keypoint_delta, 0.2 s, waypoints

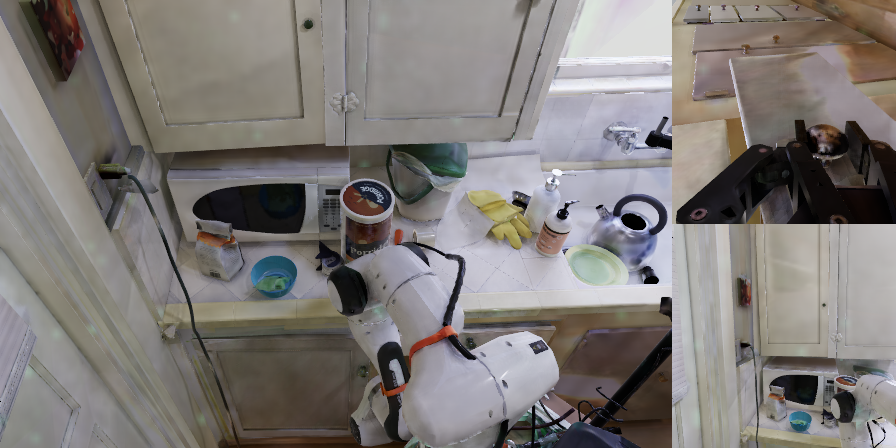R 364 1364 572, 92 27 27, -27 96 -2, 34. Camera 1077, 0 73 68, 100 0 0

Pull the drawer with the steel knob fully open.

R500500502503481505496512505
